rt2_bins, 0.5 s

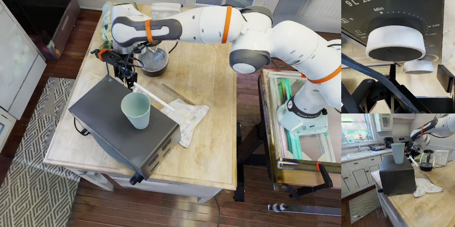R 772 -22 76, 2 54 -84, 76 -55 -34, 62. Camera 515 520 931, 5 -46 -89, -100 -9 -1

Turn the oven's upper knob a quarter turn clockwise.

0 117 115 158 104 71 140 75
